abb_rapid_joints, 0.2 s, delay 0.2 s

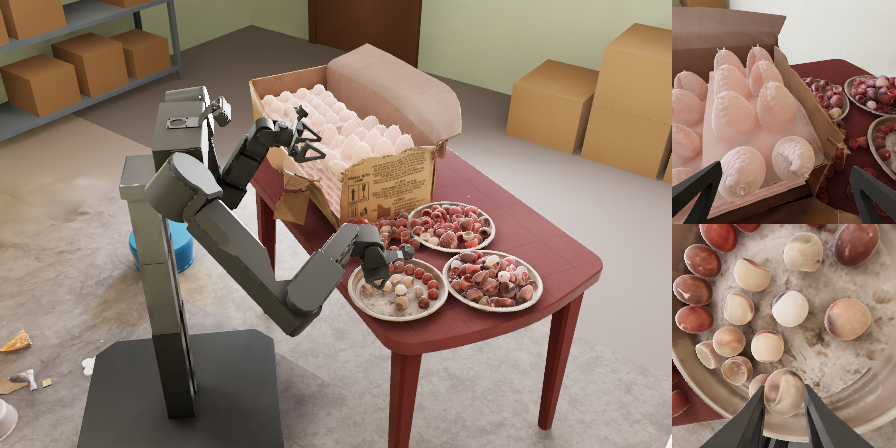R joints -49 34 65 -97 -73 -53 66, 470 -149 62, 22 22 -95, 3 -98 -22, 29. L joints 6 -8 6 142 9 2 -80, 360 240 264, 93 1 -37, 0 -100 -1, 99. Camera 172 -1542 1217, 11 82 -56, 99 -13 0
T_ROB_R: MoveAbsJ [-49.0,34.3,64.7,-97.5,-73.4,-52.7,66.4], vmax, fine, tool0;
T_ROB_R: g_MoveTo 29.3;
T_ROB_L: MoveAbsJ [5.7,-7.8,5.8,142.3,9.1,2.1,-80.1], vmax, fine, tool0;
T_ROB_L: g_MoveTo 99.3;

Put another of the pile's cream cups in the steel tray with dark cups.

T_ROB_R: MoveAbsJ [-47.5,34.0,64.6,-95.9,-73.4,-51.1,64.5], vmax, fine, tool0;
T_ROB_R: g_MoveTo 24.1;
